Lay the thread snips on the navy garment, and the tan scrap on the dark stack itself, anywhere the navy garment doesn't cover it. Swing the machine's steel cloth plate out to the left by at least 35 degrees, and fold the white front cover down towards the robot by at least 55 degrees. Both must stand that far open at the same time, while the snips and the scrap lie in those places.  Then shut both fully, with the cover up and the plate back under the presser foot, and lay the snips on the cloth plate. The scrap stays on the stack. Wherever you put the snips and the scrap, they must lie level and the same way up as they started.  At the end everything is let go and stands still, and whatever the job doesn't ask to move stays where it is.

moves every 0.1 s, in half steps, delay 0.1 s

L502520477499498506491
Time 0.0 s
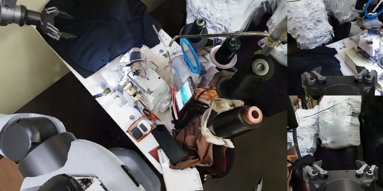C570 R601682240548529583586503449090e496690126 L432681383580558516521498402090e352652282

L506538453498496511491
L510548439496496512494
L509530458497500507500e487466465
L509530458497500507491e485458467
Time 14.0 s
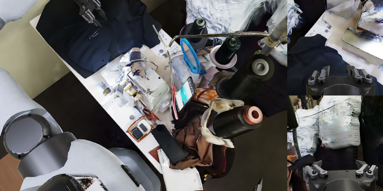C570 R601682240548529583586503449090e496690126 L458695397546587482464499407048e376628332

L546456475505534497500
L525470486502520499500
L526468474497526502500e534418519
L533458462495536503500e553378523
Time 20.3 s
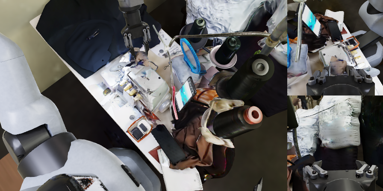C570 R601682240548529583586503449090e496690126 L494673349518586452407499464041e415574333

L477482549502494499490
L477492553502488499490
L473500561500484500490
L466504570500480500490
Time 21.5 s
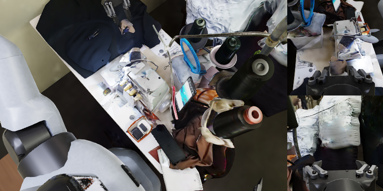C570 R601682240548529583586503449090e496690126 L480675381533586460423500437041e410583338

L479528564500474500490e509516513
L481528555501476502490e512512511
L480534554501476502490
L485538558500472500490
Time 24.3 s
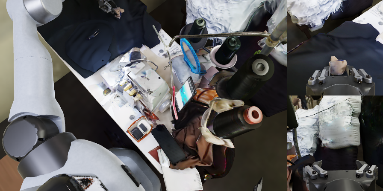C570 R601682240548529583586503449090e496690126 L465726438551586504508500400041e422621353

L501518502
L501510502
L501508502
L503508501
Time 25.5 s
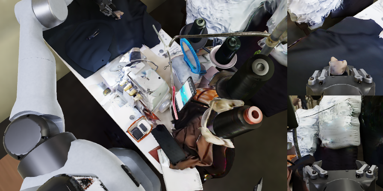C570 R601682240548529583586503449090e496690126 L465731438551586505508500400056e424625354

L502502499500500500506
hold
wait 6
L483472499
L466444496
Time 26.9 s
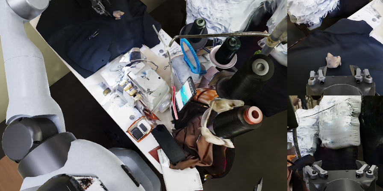C570 R601682240548529583586503449090e496690126 L458719432551586504505501400059e412611349

L506484422496510498491
L504484426498510497489e432470465
L505482423498510497491e431476464
L509482425498508497493
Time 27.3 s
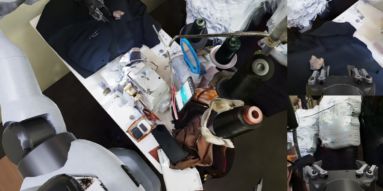C570 R601682240548529583586503449090e496690126 L458716417551586499497500400044e401602343

L509482425499510498489
L505484423499510498491
L503486424499510498494
L503486424499510498490
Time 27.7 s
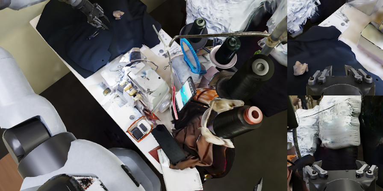C570 R601682240548529583586503449090e496690126 L459712401552585495490500401033e393595336

L502488422499508498491
L500492423499508498493
L502496422497506499490
L502498422498504501492
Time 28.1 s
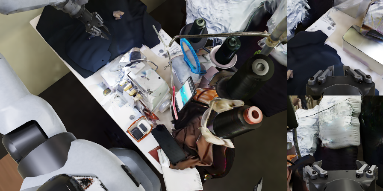C570 R601682240548529583586503449090e496690126 L459710388552585493486500401023e391587331

L505498423500504500494e490466470
L504500421499502498491e490470470
L505504420497500499492
L505506423497500499495
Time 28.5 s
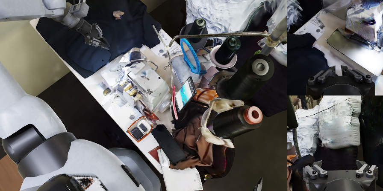C570 R601682240548529583586503449090e496690126 L460710372552585492485501401011e390580325

L506506422497500499495
L505508423
L506506432
L503506450
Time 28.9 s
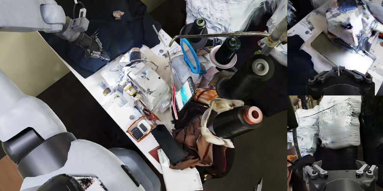C570 R601682240548529583586503449090e496690126 L461711360552585492485500401003e391575321

L502508463500498500496
L504512469
L504514469
L502512477
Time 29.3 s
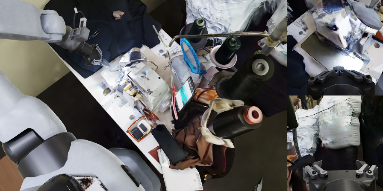C570 R601682240548529583586503449090e496690126 L462713353553585493486501401000e391574320

L499508484
L501510490
L501512494
L503512493
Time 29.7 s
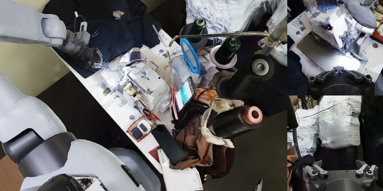C570 R601682240548529583586503449090e496690126 L462715352553585493486500401000e391574320

L503512493
L503512493
L501512494
L502508496
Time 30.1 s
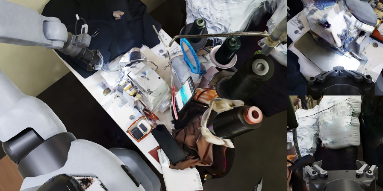C570 R601682240548529583586503449090e496690126 L462717351553585493486500401000e390576321

L502504499
hold
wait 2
L500504500
L502506499
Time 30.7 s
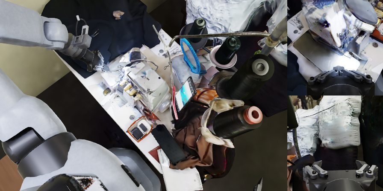C570 R601682240548529583586503449090e496690126 L463718351553585492486500401000e390576322

L503506501
L503506501
L496506505
L488506510
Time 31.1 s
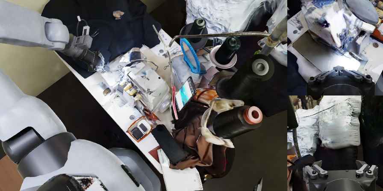C570 R601682240548529583586503449090e496690126 L463718351553584492485500401000e390577322

L467506531
L448506553
L449508554
L457508559
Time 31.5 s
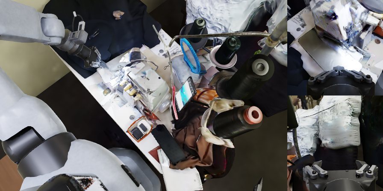C570 R601682240548529583586503449090e496690126 L457718359553584492485500401000e389579324

L463508557
L463508560
L475506535
L482504528
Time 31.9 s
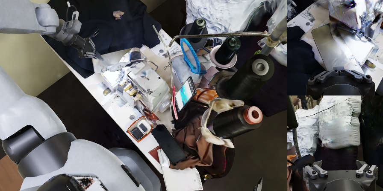C570 R601682240548529583586503449090e496690126 L452718368553584493486501401000e389581325

L486504523
L486506530
L489506524
L491508520
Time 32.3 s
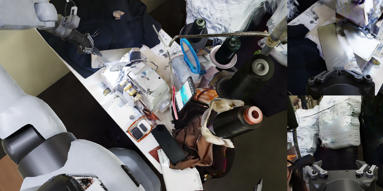C570 R601682240548529583586503449090e496690126 L450718373553584493485501401000e388583326

L493508514
L493506512
L493506507
L493506507
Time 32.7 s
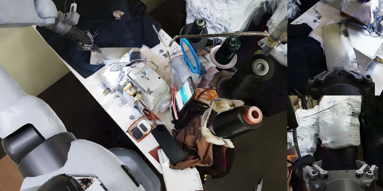C570 R601682240548529583586503449090e496690126 L450718376553584493485501401000e388585327

L494506509
L494508506
L494508502
L495508496
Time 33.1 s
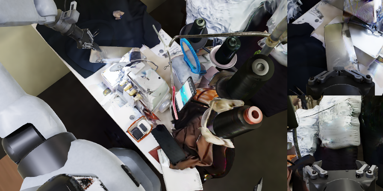C570 R601682240548529583586503449090e496690126 L450718378553584493486501401000e388585327

L494508494
L494508494
L500500500500500500500
hold
L499498498
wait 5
L500480486
L500458474499500496500
L507464452498500489500
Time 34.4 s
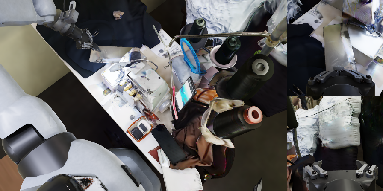C570 R601682240548529583586503449090e496690126 L450714376554584493486501401000e388583325

L511486433497498485500
L514496429496498486500
L514494429496498486500
L516492430496498483500
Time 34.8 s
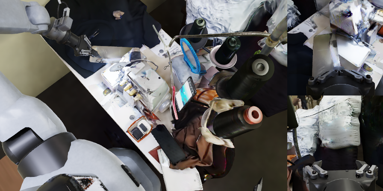C570 R601682240548529583586503449090e496690126 L452711363563578493487501401000e387578320

L515496424496498483500
L516498425496498483500
L520498425496498483500e471508481
L520498432496498486500e465514480
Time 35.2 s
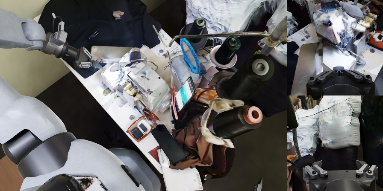C570 R601682240548529583586503449090e496690126 L455711349571570492488501401000e384577317

L533498438495498484500
L543502441497498485500
L535504451497500488500
L542506454496500491500e470532498
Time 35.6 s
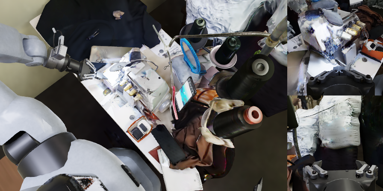C570 R601682240548529583586503449090e496690126 L463711337578562491489500401000e379582316

L552510459499500491500e467542500
L551504462498500489500
L545508473498500494500
L543510482
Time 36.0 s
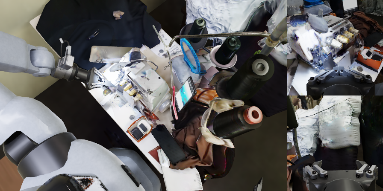C570 R601682240548529583586503449090e496690126 L472713330580559491490499401000e376588317

L546504482499502496500
L538504489e489530509
L531506496
L526502500
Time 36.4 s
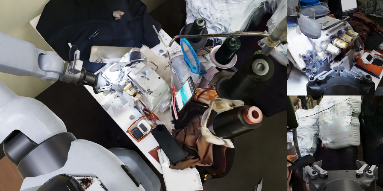C570 R601682240548529583586503449090e496690126 L478715328581558491489499401000e375592319

L521500499
L516500499
L514502500
L514502503
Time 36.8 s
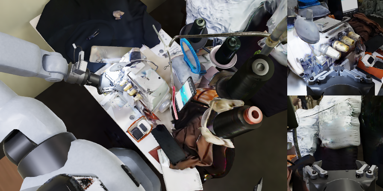C570 R601682240548529583586503449090e496690126 L482715328581558490489499401000e374595321

L514502503
L515502505
L512502504
L508500505
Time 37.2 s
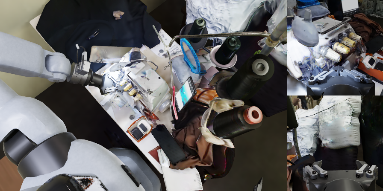C570 R601682240548529583586503449090e496690126 L484716328581557490489499401000e374597322

L503500505
L502498506
L501498504
L501500504
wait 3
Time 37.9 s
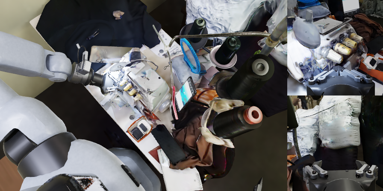C570 R601682240548529583586503449090e496690126 L484716329581557491489499401000e374597322

L501506502
L504512502
L506512501
L504508499
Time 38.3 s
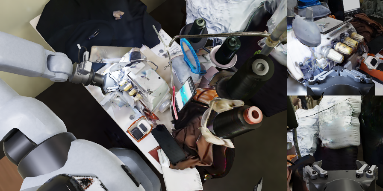C570 R601682240548529583586503449090e496690126 L485717329582557491489500401000e374599323

L499506496
L496506493
L490506488
L485506481
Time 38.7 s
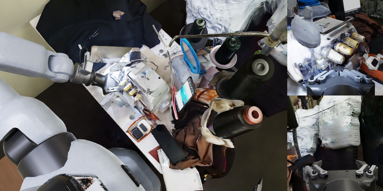C570 R601682240548529583586503449090e496690126 L485717329582557491489500401000e374599323

L473508470
L463512462
L459522460
L462528463
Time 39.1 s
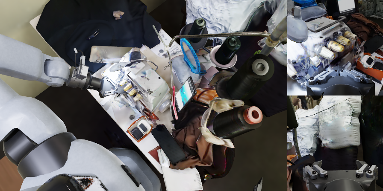C570 R601682240548529583586503449090e496690126 L479719323582557491489501401000e375596322

L471522471
L487512480
L492512484
L493514485
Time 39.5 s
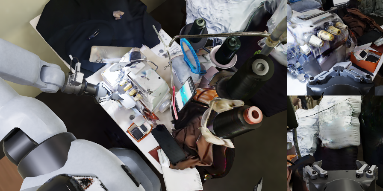C570 R601682240548529583586503449090e496690126 L477721320582557491489500401000e375597323

L493516485
L492514488
L493512490
L495514492
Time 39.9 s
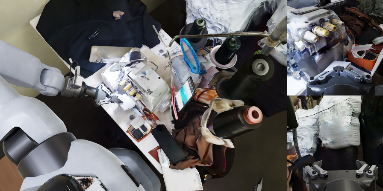C570 R601682240548529583586503449090e496690126 L476724318581557491489500401000e375599324

L497514492
L497514492
L497508492
L499506496
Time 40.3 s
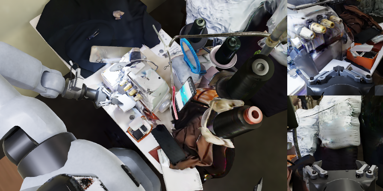C570 R601682240548529583586503449090e496690126 L476726317582557491489500401000e375601325

L502506496
L505506497
L500500500
L500500500
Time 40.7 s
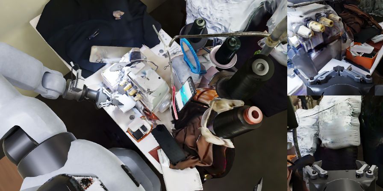C570 R601682240548529583586503449090e496690126 L477726316581557491489499401000e375600325

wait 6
L488488500501500504500
L475476502502500511500
L464486492503500508500
L463500483
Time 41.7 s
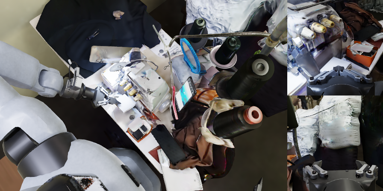C570 R601682240548529583586503449090e496690126 L473723317579561492489501401000e376596323

L455518479
L453522483
L474534489
L495542496
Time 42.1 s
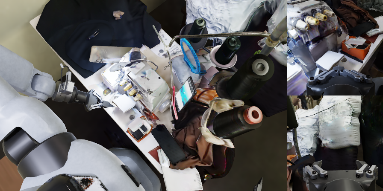C570 R601682240548529583586503449090e496690126 L466728314579561492489501401000e376596324

L518534505
L528524513
L531498518
L526480519
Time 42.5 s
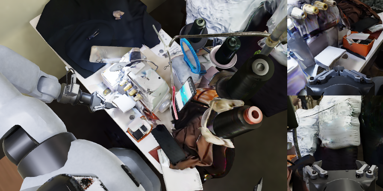C570 R601682240548529583586503449090e496690126 L470732315578562491489499401000e375601326

L523466521
L525458520
L527462523
L530468524
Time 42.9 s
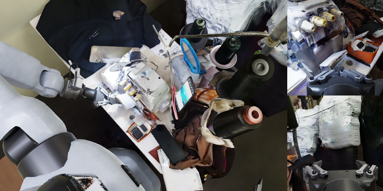C570 R601682240548529583586503449090e496690126 L475726320578562492490500401000e375599324

L528478520
L519488514
L512496507
L510496508
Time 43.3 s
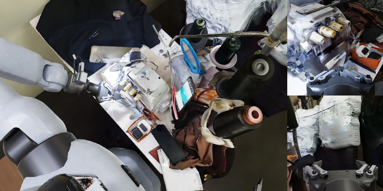C570 R601682240548529583586503449090e496690126 L478723322578561492489500401000e375598323

L510496508
L511496510
L511498510
L506498506
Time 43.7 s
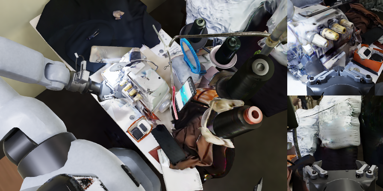C570 R601682240548529583586503449090e496690126 L480723324579561492489500401000e374599323

hold
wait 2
L501498502
L502500503
L503500505
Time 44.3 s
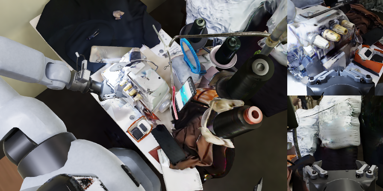C570 R601682240548529583586503449090e496690126 L480723324579561492489500401000e374599323

L504500507
L506500506
L505500504
L505500504
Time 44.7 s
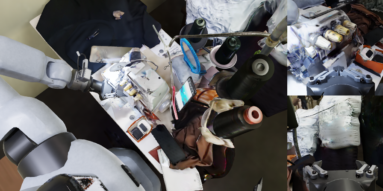C570 R601682240548529583586503449090e496690126 L481723325579561491489500401000e374600324

L506500506
L500500500
L500500500
hold
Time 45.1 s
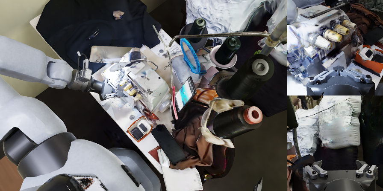C570 R601682240548529583586503449090e496690126 L481723324579561491489500401000e374600324

hold
L485488503
L469476504
L449466502
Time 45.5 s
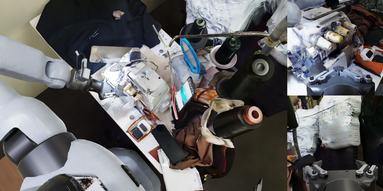C570 R601682240548529583586503449090e496690126 L477719326579561492489501401000e374595321

L443460501
L462478501
L486496497
L499502491
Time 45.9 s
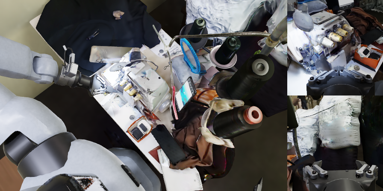C570 R601682240548529583586503449090e496690126 L471715326579561492490501401000e375588317

L500502493
L498502494
L499500496
hold
hold
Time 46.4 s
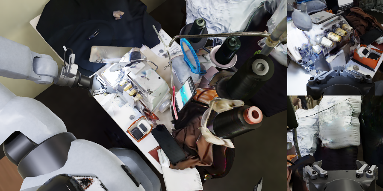C570 R601682240548529583586503449090e496690126 L471715326579561492489500401000e375587316

hold
hold
L479490519500502507500
L457482537499502513500
L446476557504502514500
